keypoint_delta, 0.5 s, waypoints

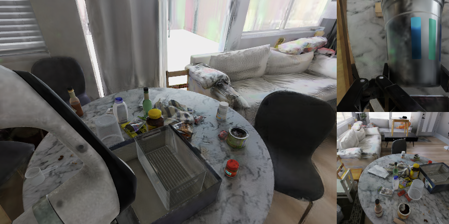R -216 543 202, -43 75 50, 76 1 64, 70. Camera 583, 1 57 82, 100 -1 0

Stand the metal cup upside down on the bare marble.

R427375660586556402566555410
